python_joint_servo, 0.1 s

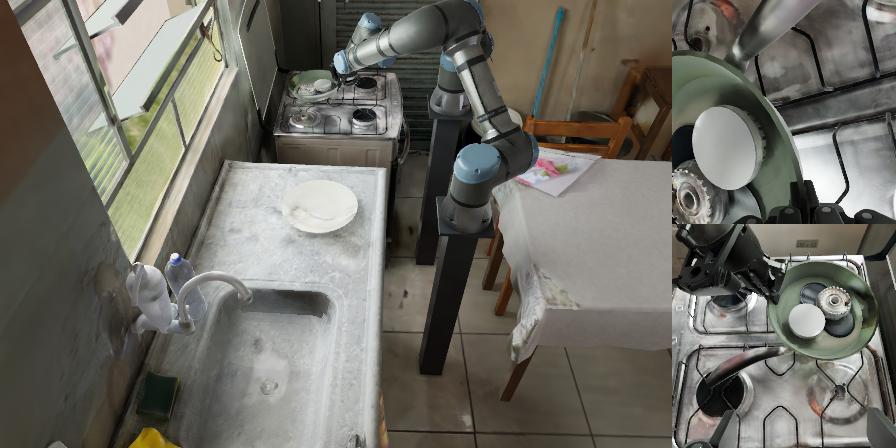R joints -122 -112 -79 -97 115 -127, 469 -618 223, 0 51 -86, 100 0 0, 87. L joints -143 -137 -78 -36 106 52, 436 -387 13, 40 -9 -91, -89 21 -41, 6. Camera 288 1430 1109, 6 -69 -72, -100 -8 -2
right.servo_j([-2.133, -1.959, -1.371, -1.693, 2.012, -2.210])
right.gripper.move(0.087)
left.servo_j([-2.494, -2.396, -1.358, -0.634, 1.843, 0.915])
left.gripper.move(0.006)

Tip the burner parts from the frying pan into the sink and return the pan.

left.servo_j([-2.477, -2.289, -1.408, -0.703, 1.817, 0.924])
left.gripper.move(0.000)
